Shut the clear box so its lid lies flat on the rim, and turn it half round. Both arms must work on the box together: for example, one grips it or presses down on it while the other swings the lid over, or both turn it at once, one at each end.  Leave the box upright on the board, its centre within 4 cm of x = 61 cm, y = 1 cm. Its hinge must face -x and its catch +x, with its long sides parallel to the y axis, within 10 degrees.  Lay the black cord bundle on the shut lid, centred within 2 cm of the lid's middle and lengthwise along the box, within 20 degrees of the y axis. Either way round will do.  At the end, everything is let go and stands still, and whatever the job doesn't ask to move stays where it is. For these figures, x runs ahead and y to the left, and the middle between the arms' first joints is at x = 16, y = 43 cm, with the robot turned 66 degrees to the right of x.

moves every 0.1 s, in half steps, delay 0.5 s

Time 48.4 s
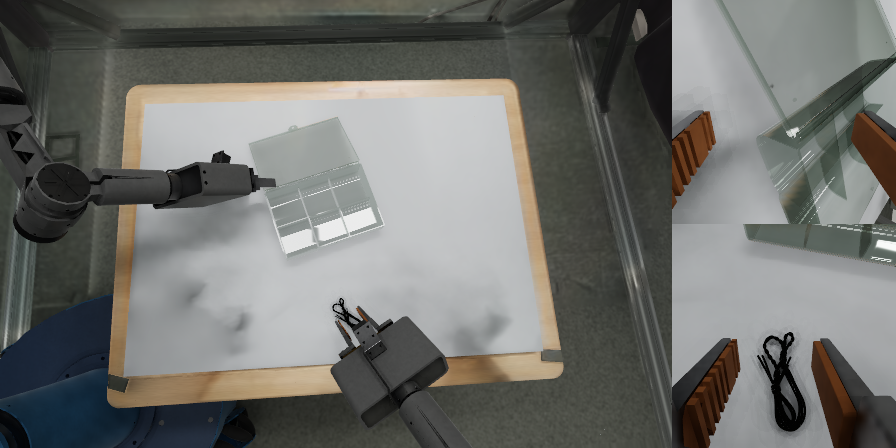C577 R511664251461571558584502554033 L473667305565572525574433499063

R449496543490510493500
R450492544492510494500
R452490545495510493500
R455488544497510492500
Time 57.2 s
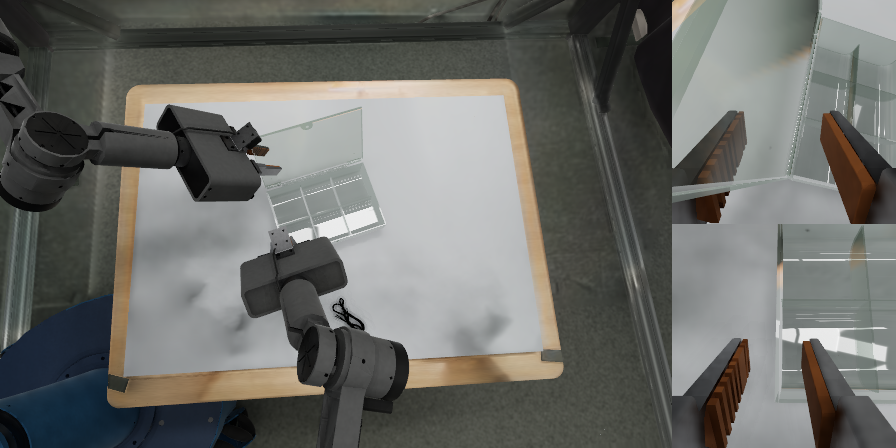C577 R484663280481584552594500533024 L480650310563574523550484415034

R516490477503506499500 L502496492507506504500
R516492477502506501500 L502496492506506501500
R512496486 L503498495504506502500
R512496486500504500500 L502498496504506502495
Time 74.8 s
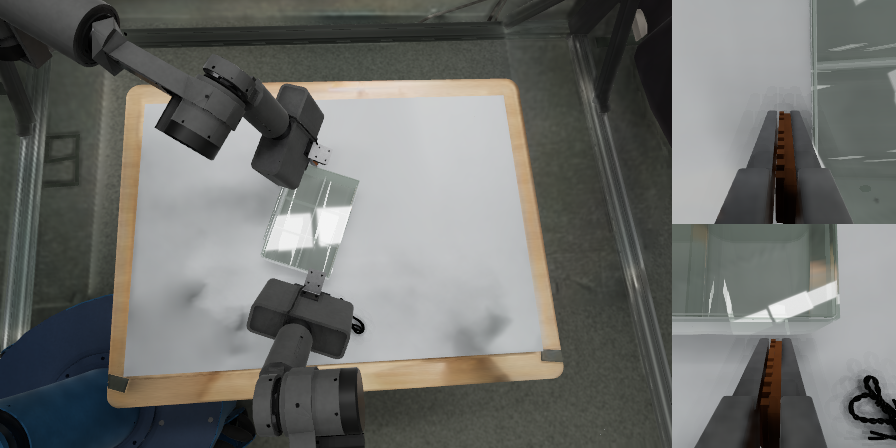C577 R499671265514587548596500471000 L496671318532595503466515407000

R525500508 L478502491506518501500
R528498507503500499500 L476502490506518501500
R523498507 L479500489504516500500
R521500511 L481500488506516501500
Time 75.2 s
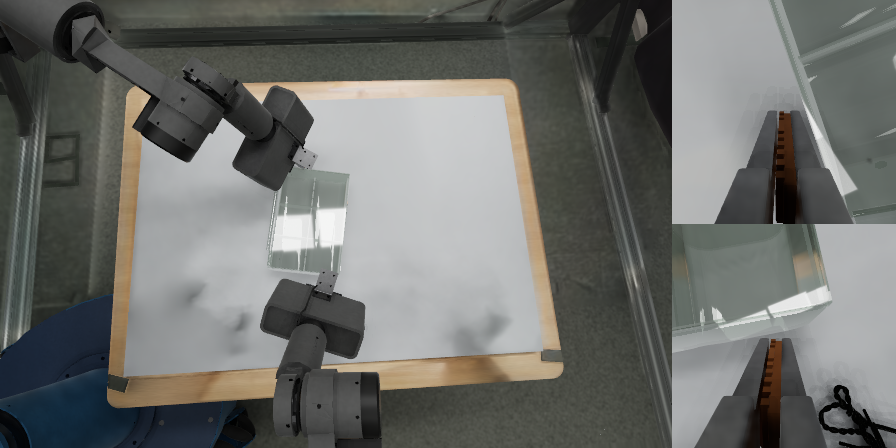C577 R503671265514587548596500471000 L490671317531595504456518412000

R521500515503500499500 L480502487506518501500
R520498517 L479502485506520501500
R518500514503500499500 L482500486504516500500
R516500517504500500500 L482502486504516500500
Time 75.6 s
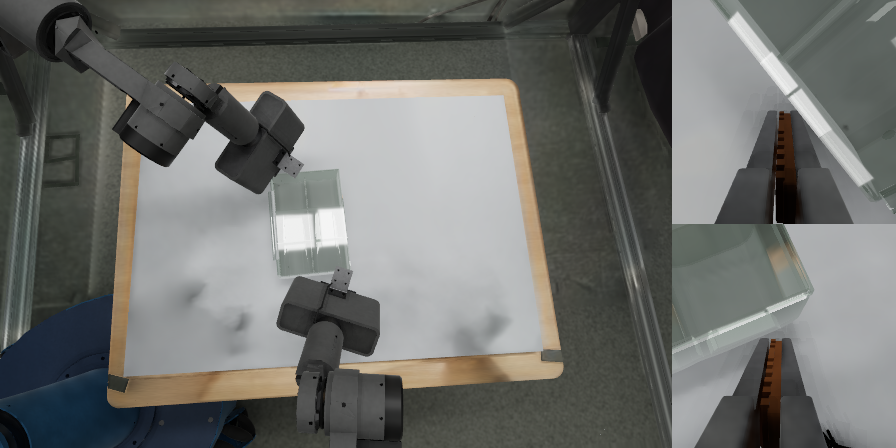C577 R510671266515586548596500471000 L484671314531595503444521420000

R516500522504500500500 L480502486506518501500
R515500523504500500500 L481500484506518501500
R513498522505500498500 L483500485506516501500
R510498521 L485502486504514500500
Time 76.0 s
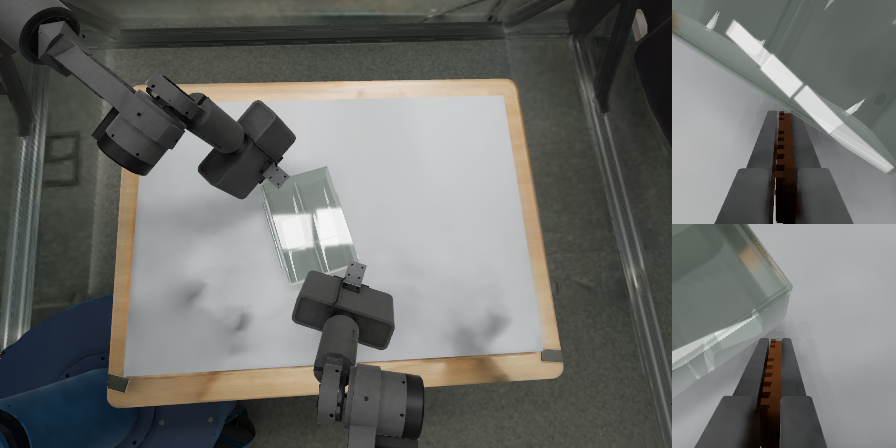C577 R514671268515585550596499471000 L480671312531595503434524429000

R506500519503498499500 L487502486504514500500
R503500520505500498500 L488502487504512502500
R504500518 L490502488504512502500
R503500515503498499500 L492500489504510500500
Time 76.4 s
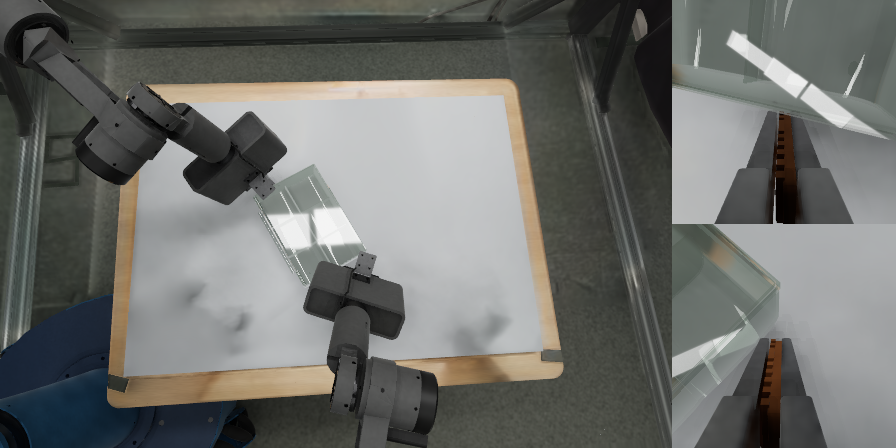C577 R518671273516584553596500471000 L476671308531595503425527439000

R504498513 L493500492503508499500
R503500511503500499500 L493502492502508501500
R501500512 L495502493502506501500
R502500510503500499500 L496500494502506501500
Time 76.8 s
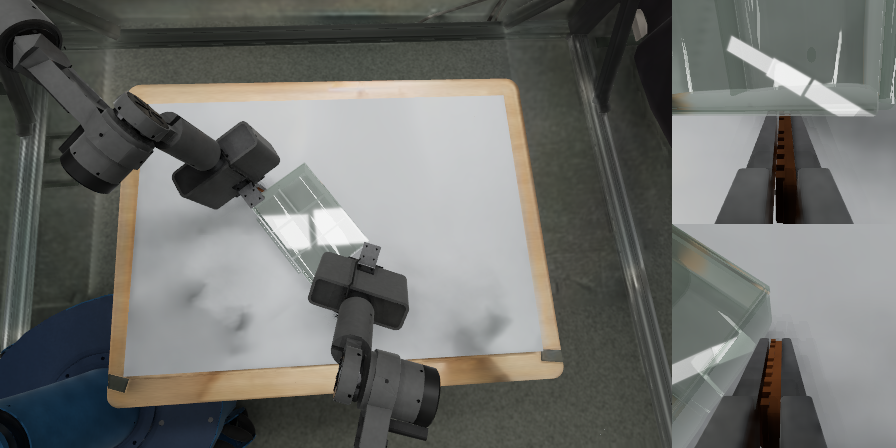C577 R520671277517582555596500471000 L473671305531595504419528448000

R499498511 L497502496502506501500
R500500509503500499500 L497502496502504501500
R500500509 L496500495502504501500
R501500507 L497500496502504501500
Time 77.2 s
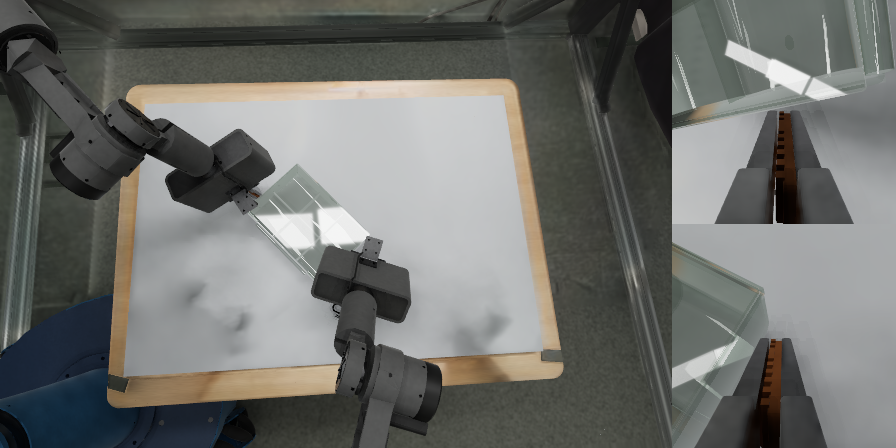C577 R521671280517581557596499472000 L471671303531595503416529454000

R501500507502500501500 L499502497502504501500
R501500507 L499502497
R500500504 L499502497500504500500
R500498504503500499500 L499502497
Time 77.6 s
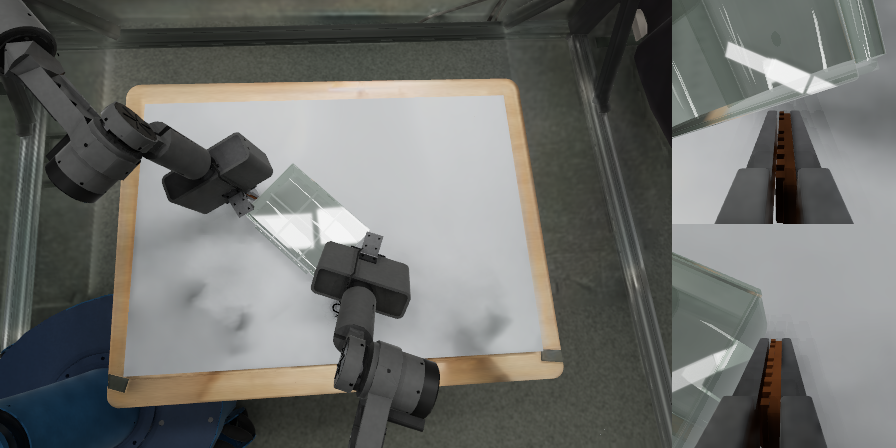C577 R521671282518579558596499471000 L470671302531595504414529458000

R500498504 L499500497502502501500
R500500504 L499500497502504501500
R502500505 L499502497
R502500505 L499502497
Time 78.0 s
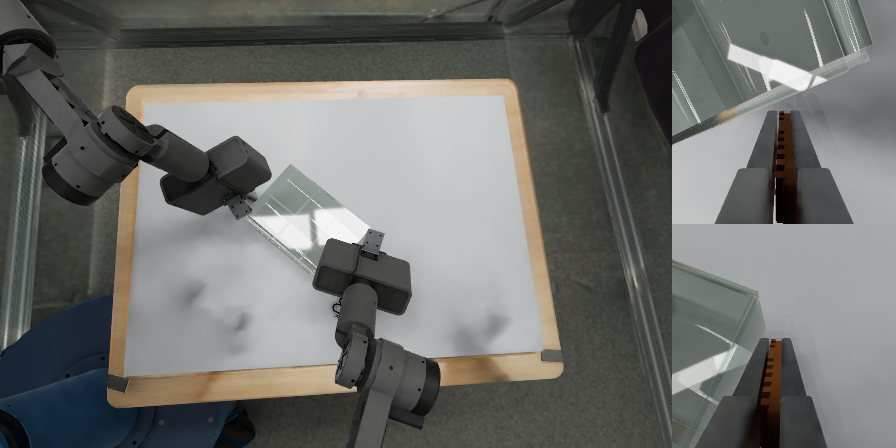C577 R521671283518579559596500471000 L469671301531595503413530461000

R499500506503500499500 L499500497502502501500
R498500504
R501500503 L499502497500504500500
R500500504
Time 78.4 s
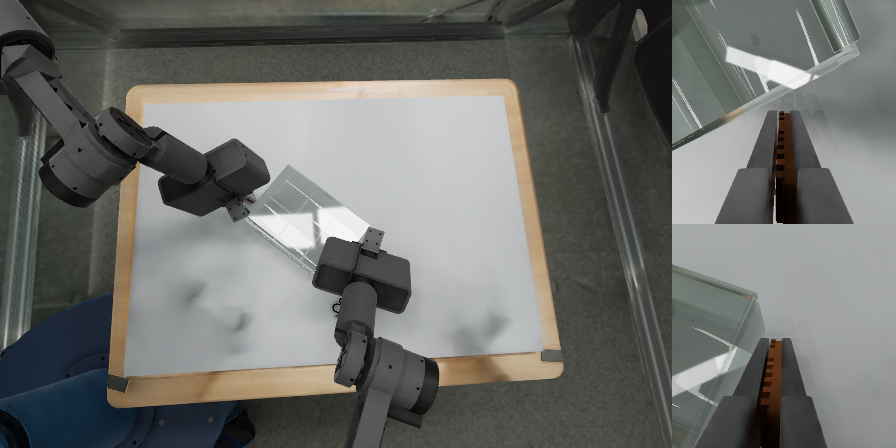C577 R521671284518578559596500471000 L469671301531595503412530462000

R500500504 L499502497
hold
hold
hold
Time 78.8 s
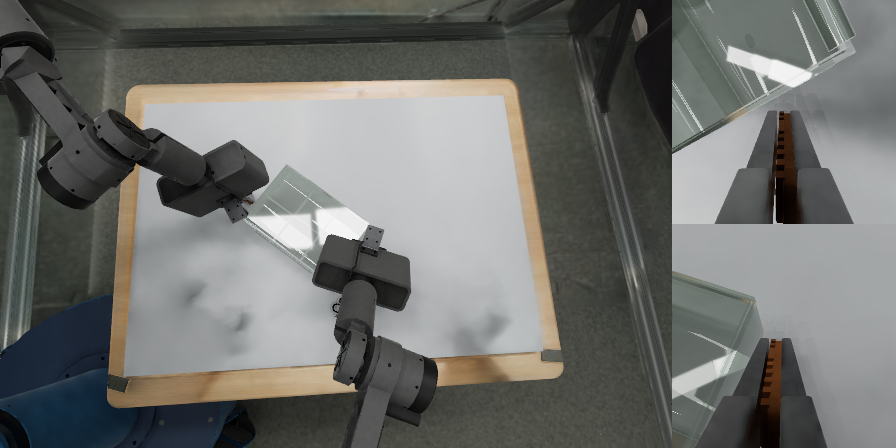C577 R521671285518578560596500471000 L468671300531595503411530464000

hold
R506494492 L489496499502510501500
R512486486 L479494496503518504500
R512490490 L487498500501508503500
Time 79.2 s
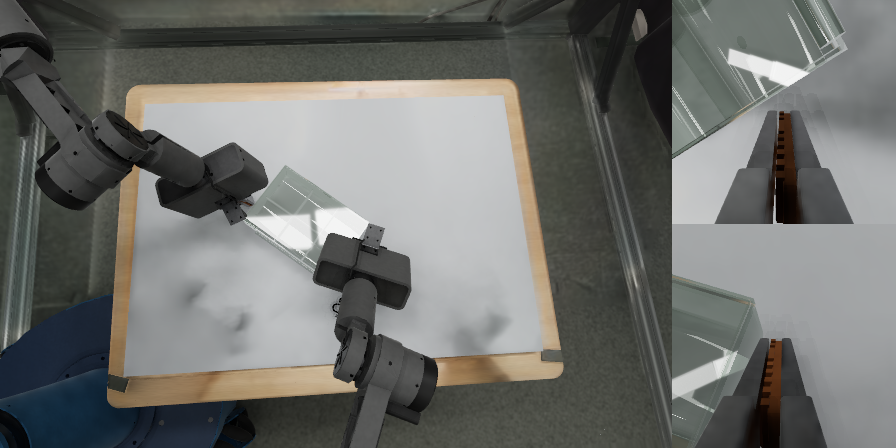C577 R522671286518578560596500471000 L468671299531595503411530465000

R511492488 L490498493501508503514
R510488480 L485496486503518504506
R515486479 L482496482503518504495
R515486479 L482496482503516504500
R511490479 L488498480503516504500
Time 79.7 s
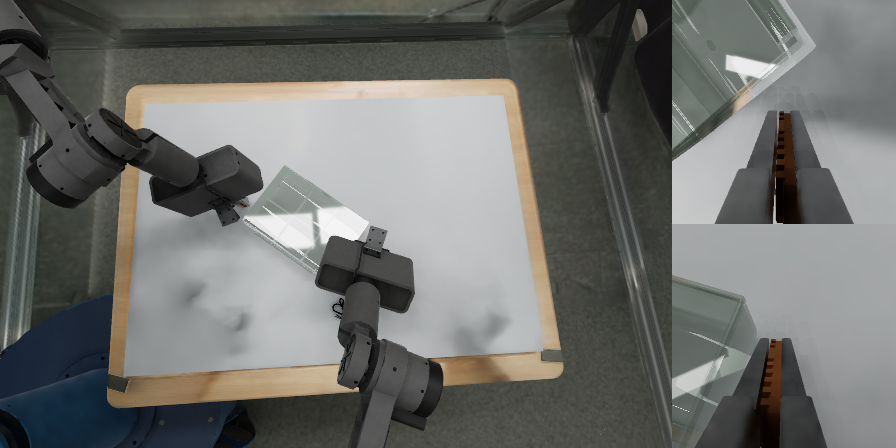C577 R523669284518577561596500471000 L466671299530595502409529472000

R511492479 L490500475501516503505
R509492478 L491500473501516503505
R508492479 L490500475501514503500
R510492480 L492500476501514503500
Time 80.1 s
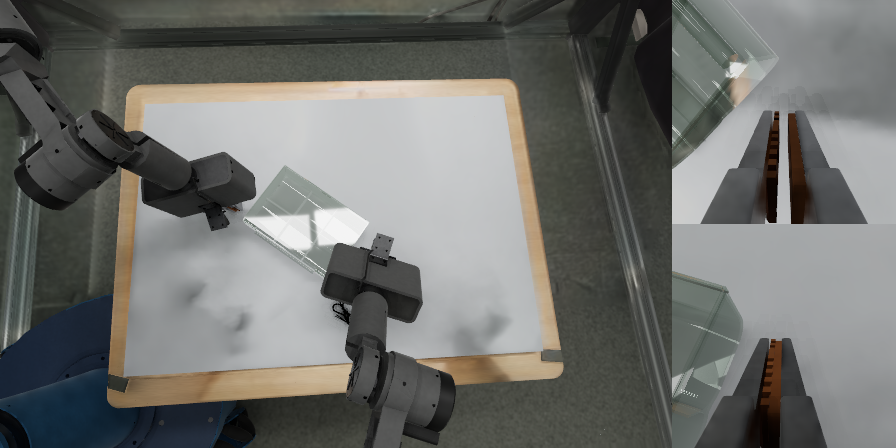C577 R525667281518577561596500471000 L462670296527596500405527483003

R509490478498502499500 L499500475503516504510
R510490476 L505500473503518504510
R510490476 L505502473503518504500
R511488474499502502500 L506500474503516504500
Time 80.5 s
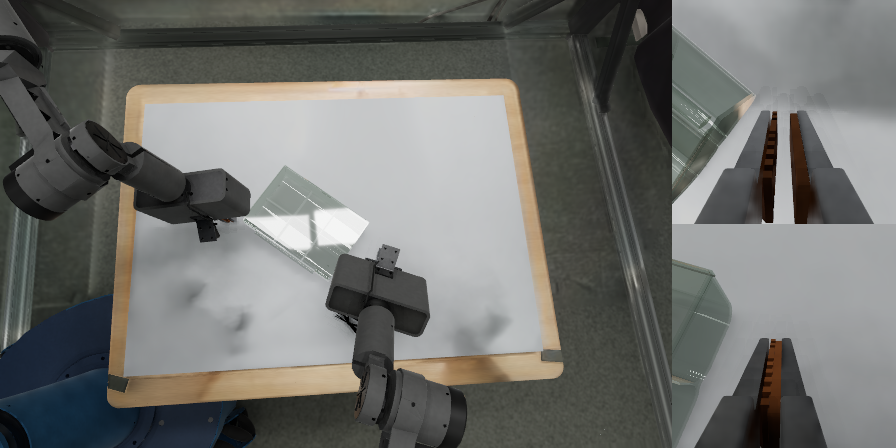C577 R526665276518577561596500471000 L460670290525597498403525496005

R510490476 L514500478500516504519
R509490478 L521502481501516503519
R508490479 L523502482503516504500
R508492479 L521500481503516504500
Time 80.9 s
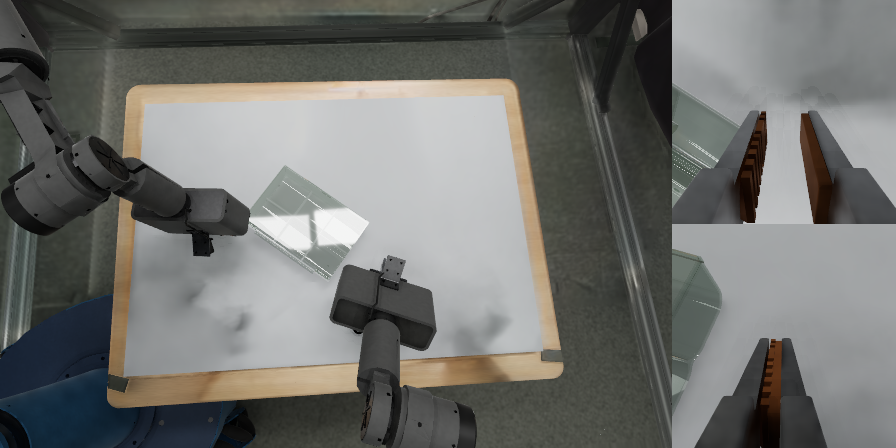C577 R528663271519578560596500471000 L460670284522598497403522510015

R507492481498502499500 L518500487501512503500
R507492481 L518502487501512503519
R507490481 L522502484501514503519
R509492478 L523500482501516503500
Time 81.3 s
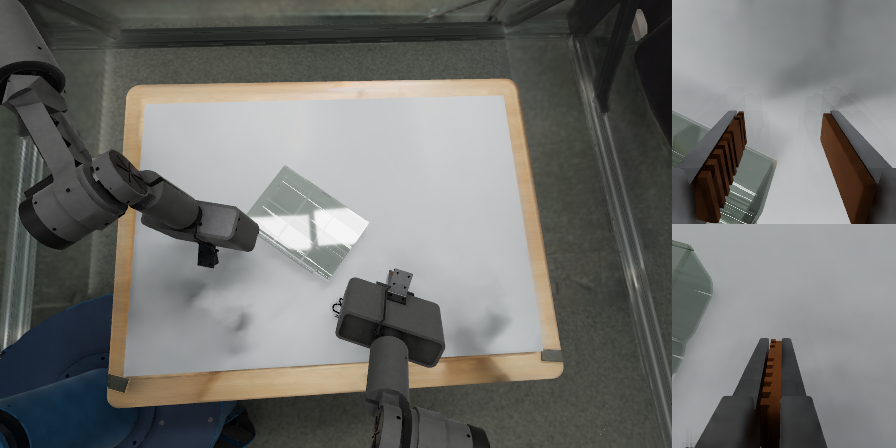C577 R530660266519578559595500470000 L464671280518598495404519522034

R509492478499502502500 L523500482503516504500
R507492481 L519502485503512504500
R506492483 L518502487501510503505
R507492481 L522502487499510502505
